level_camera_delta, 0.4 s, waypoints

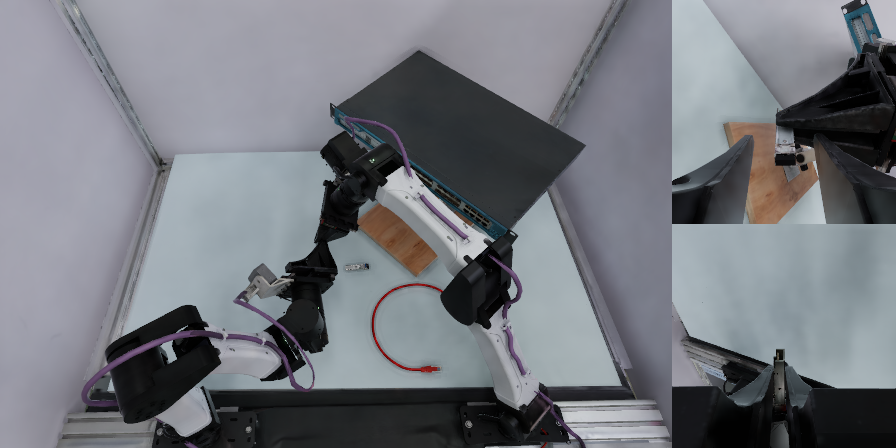R -53 724 464, -47 88 12, 87 48 -8, 8. L -64 727 429, -17 -4 98, 48 -87 4, 45. Camera 925, -2 83 56, 100 3 0

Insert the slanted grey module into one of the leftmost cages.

R500500500500500500492 L503500502500501500501
